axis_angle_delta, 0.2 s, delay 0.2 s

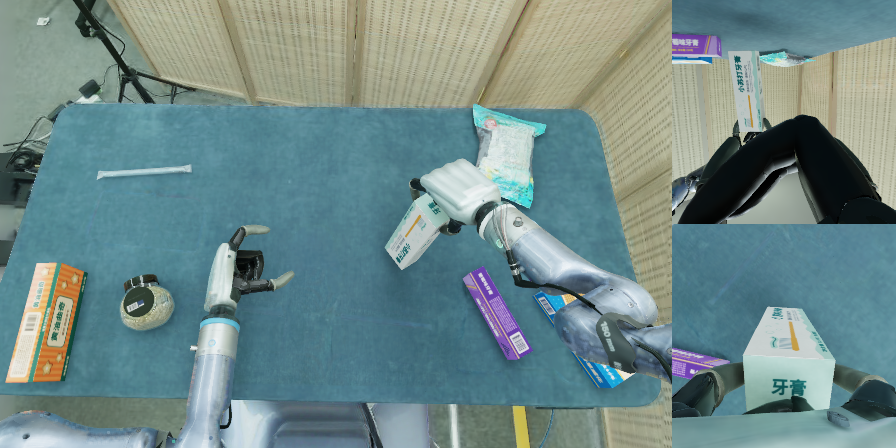R 482 -192 233, -11 14 -98, 78 62 0, 55, tips -7 92 118, -24 142 137, -25 77 86, -40 78 73, -56 70 69. L 420 71 199, 51 -84 -17, 85 52 0, 81, tips 10 75 130, 26 145 142, 32 71 98, 44 75 81, 57 70 67. Camera 233 -34 850, 35 0 -94, 2 -100 0

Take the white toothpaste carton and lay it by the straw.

right position: -1.1 11.5 1.7; rotation: 0.76 0.54 -0.37 11.7; gripper: 1.0; thumb: 0.0 0.0 0.0
left position: 0.1 0.0 0.0; rotation: 0.82 -0.48 -0.31 0.1; gripper: 8.8; thumb: 0.0 0.0 0.0; index: 0.0 0.0 0.0
